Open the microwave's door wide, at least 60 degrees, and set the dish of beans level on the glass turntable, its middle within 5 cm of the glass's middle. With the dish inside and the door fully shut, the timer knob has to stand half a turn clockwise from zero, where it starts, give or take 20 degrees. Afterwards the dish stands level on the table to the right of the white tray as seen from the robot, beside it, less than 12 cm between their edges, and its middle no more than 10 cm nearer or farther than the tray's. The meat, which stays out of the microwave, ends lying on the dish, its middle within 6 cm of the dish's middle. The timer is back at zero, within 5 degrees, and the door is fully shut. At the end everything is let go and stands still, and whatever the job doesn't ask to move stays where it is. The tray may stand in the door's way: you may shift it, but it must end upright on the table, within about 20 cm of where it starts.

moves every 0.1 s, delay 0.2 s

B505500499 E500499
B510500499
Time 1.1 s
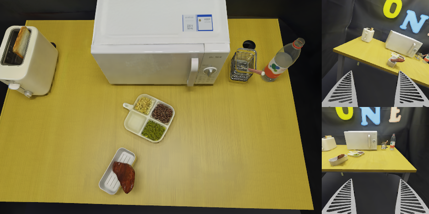C572 R542658152501539592600499499119e520611000 L411655155500537593594467513118e427611000 E500530

B514500500
B519500500
B521500500
B522500500
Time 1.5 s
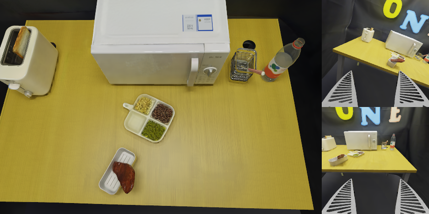C572 R542658154501539592600499499119e520611000 L411655156500537593594467513118e427611000 E500530

B523500500
B523500500
B523500500
B523500500
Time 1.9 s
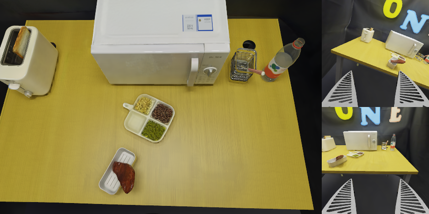C572 R542658158501539592600499499119e520611000 L411655161500537593594467513118e427611000 E500530

B523500500
B523500500
B523500500
B523500500
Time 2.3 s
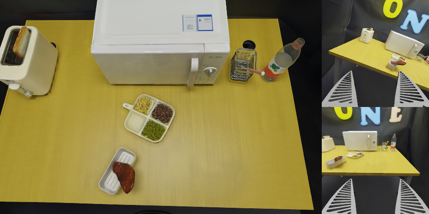C572 R542658163501539592600499499119e520611003 L411655166500537593594467513118e427611003 E500530

B523500500
B523500500
B523500500
B522500500
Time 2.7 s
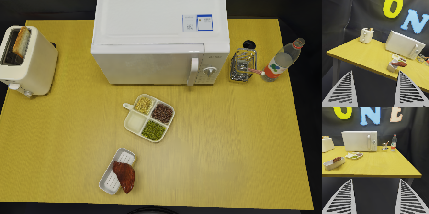C572 R542658168501539592600499499119e520611008 L411655171500537593594467513118e427611008 E500530

B522500500
B522500500
B523500500
B523500500
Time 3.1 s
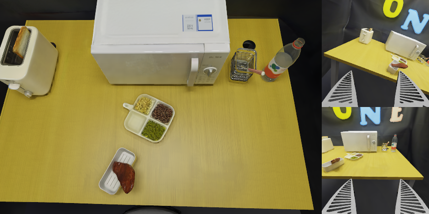C572 R542658173501539592600499499119e520611013 L411655176500537593594467513118e427611013 E500530

B523500500
B523500500
B523500500
B523500500
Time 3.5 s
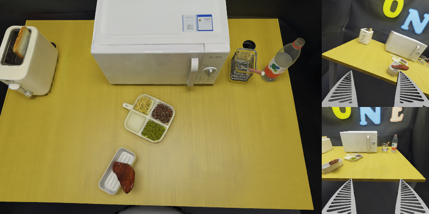C572 R542658178501539592600499499119e520611018 L412655181500537593594467513118e428611018 E500530

B523500500
B523500500
B523500500
B523500500
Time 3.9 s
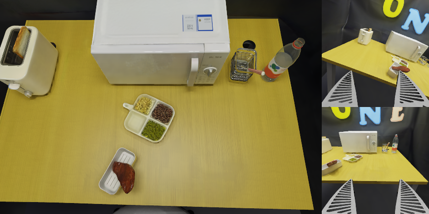C572 R542658183501539592600499499119e520611023 L412655186500537593594467513118e428611023 E500530

B522500500
B522500500
B522500500
B523500500
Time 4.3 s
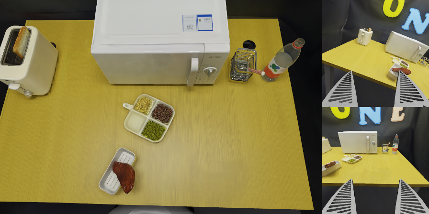C572 R543658188501539592600499499119e520611028 L412655191500537593594467513118e428611028 E500530

B523500500
B523500500
B523500500
B523500500
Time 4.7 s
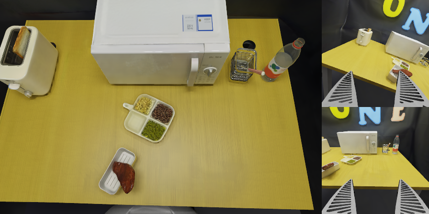C572 R543658193501539592600499499119e520611032 L412655196500537593594467513118e428611033 E500530

B523500500
B523500500
B523500500
B523500500
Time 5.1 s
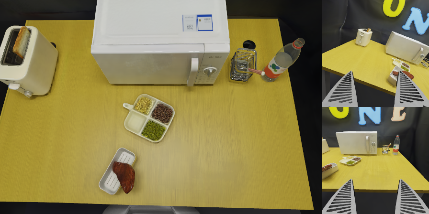C572 R543658198501539592600499499119e521611037 L412655201500537593594467513118e428611038 E500530

B523500500
B523500500
B523500500
B522500500
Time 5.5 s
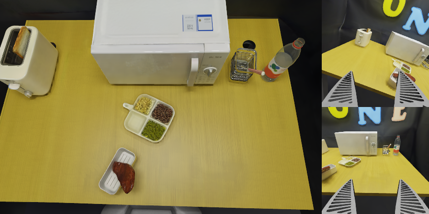C572 R543658203501539592600499499119e521611042 L412655206500537593594467513118e428611043 E500530

B522500500
B522500500
B522500500
B523500500
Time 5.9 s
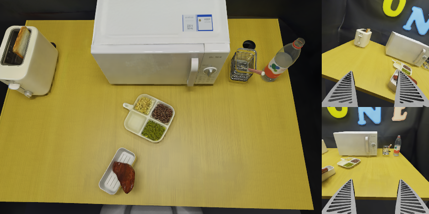C572 R543658208501539592600499499119e521611047 L412655211500537593594467513118e428611048 E500530

B523500500
B523500500
B523500500
B523500500
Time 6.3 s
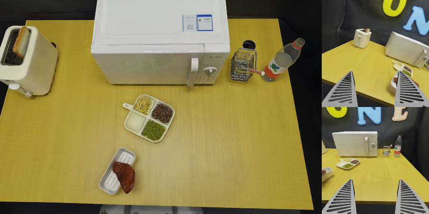C572 R543658213501539592600499499119e521611052 L412655216500537593594467513118e428611053 E500530

B523500500
B523500499
B523500500
B523500500
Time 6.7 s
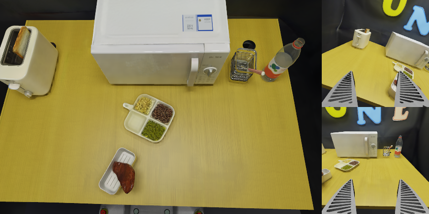C572 R543658218501539592600499499119e521611057 L412655221500537593594467513118e428611058 E500530

B523500500
B523500500
B523500500
B523500500
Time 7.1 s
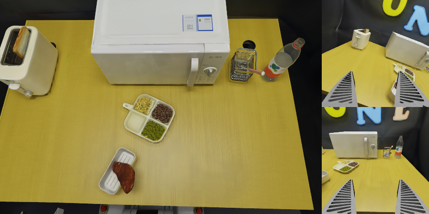C572 R543658223501539592600499499119e521611062 L412655226500537593594467513118e428611063 E500530

B522500500
B522500500
B522500500
B523500500
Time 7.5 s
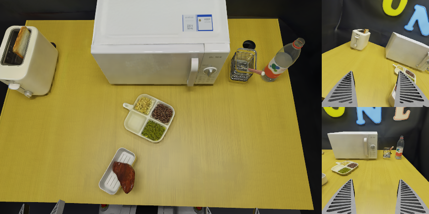C572 R543658228501539592600499499119e521611067 L412655231500537593594467513118e428611068 E500530

B523500500
B523500500
B523500500
B523500500
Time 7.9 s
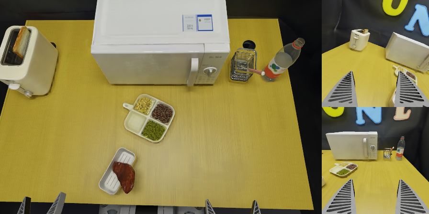C572 R543658233501539592600499499119e521611072 L412655235500537593594467513118e428611073 E500530

B523500500
B523500500
B523500500
B523500500
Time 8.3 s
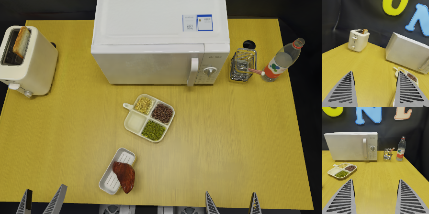C572 R543658238501539592600499499119e521611077 L412655240500537593594467513118e428611078 E500530

B522500500
B522500500
B522500500
B522500500
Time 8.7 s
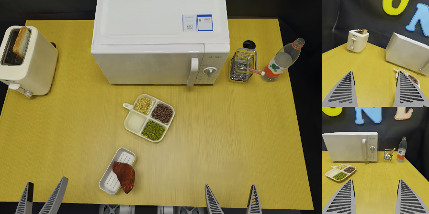C572 R543658243501539592600499499119e521611082 L412655245500537593594467513118e428611083 E500530

B523500500
B523500500
B523500500
B518500500
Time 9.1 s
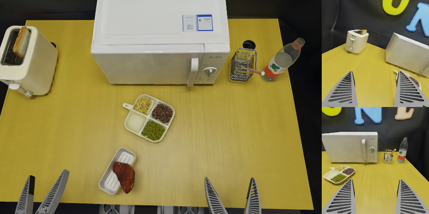C572 R543658248501539592600499499119e521611087 L412655250500537593594467513118e428611087 E500530

B513500500
B508500500
B505500500
hold
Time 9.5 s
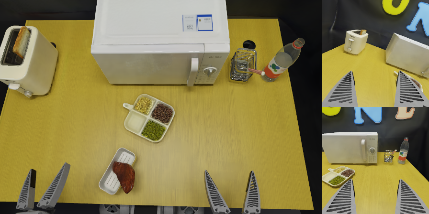C572 R543658252501539592600499499119e521611091 L413655254500537593594467513118e428611091 E500530

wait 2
L503502503500507503500
L506503506500515505500
L510502510500518505500e446519510
L510502511500518505500e440516513
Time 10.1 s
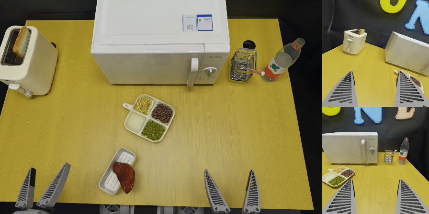C572 R543658252501539592600499499119e521611091 L412656255505538593595470507118e424612093 E500530

L511503510500519507500
L511503510501519506500
L510503510501519506500
L509503510500519506500
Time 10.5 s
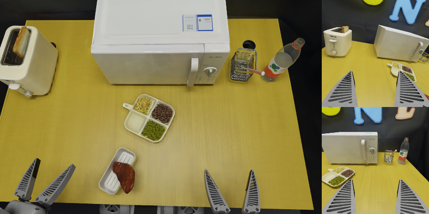C572 R543658252501539592600499499119e521611091 L415658258525539589596478483118e404618098 E500530

L509503510500519506500
L508503509500519506500
L508503509500519506500
L508502509500518506500
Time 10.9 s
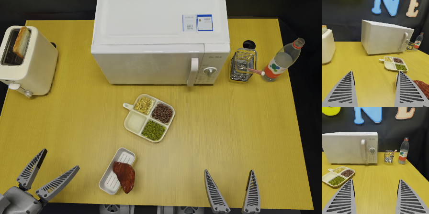C572 R543658252501539592600499499119e521611091 L419660261544542579590486458118e386621109 E500530

L507501510501518507500
L505502510501519507500
L505503510501519507500
L505503510501518507500
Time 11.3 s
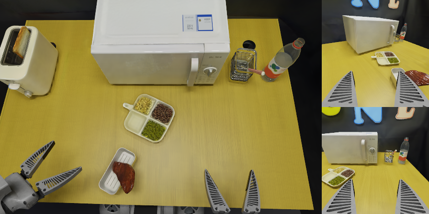C572 R543658252501539592600499499119e521611091 L422662264559547566577492437118e371619123 E500530

L506502509501518507500
L505502509501518507500
L504503507501518507500
L504504506501518508500
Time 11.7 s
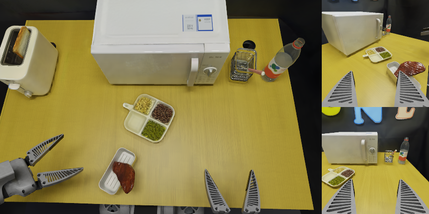C572 R543658252501539592600499499119e521611091 L425664266570552549558497419118e359614140 E500530

L504504503501518508492e481468544
L503504502501518507492e484463544
L504506499501519507490
L504504500502519507494
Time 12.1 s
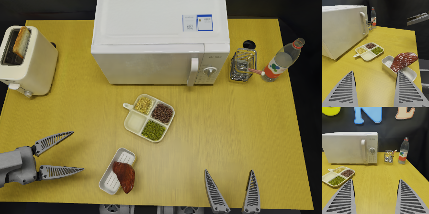C572 R543658252501539592600499499119e521611091 L428667266575559530536501407112e352605157 E500530

L504501502502518507491
L502501505502518507494e500478543
L502499506503518507491e503485543
L501494510504517506494
